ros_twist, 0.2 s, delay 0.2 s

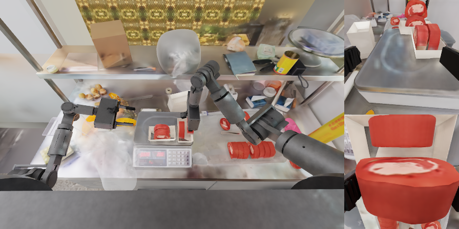R 475 -96 185, 0 0 -100, 100 -3 0, 71. L 522 215 194, 4 -95 -31, -100 -4 0, 96. Base. Camera 62 1 851, 58 0 -81, -1 -100 0

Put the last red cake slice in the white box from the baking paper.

right_twist: {linear: {x: 0.000, y: 0.037, z: -0.087}, angular: {x: 0.01, y: -0.05, z: 0.00}}
right_gripper: {position: 0.070}
left_twist: {linear: {x: 0.000, y: 0.000, z: 0.000}, angular: {x: 0.00, y: 0.00, z: 0.00}}
left_gripper: {position: 0.096}
cmd_vel: {linear: {x: 0.000, y: 0.000}, angular: {z: 0.00}}
